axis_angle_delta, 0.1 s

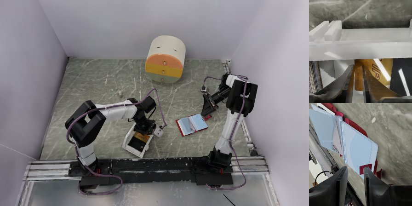R 289 -303 37, -27 74 -61, 21 -58 -79, 23. L 177 38 25, -26 -36 -90, -86 50 5, 9. Camera -175 35 938, 51 -5 -86, -3 -100 4

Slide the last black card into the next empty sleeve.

right position: 0.0 0.0 0.0; rotation: -0.34 -0.92 0.21 0.1; gripper: 2.4
left position: 0.0 0.0 0.0; rotation: 0.11 -0.97 -0.21 0.3; gripper: 1.6
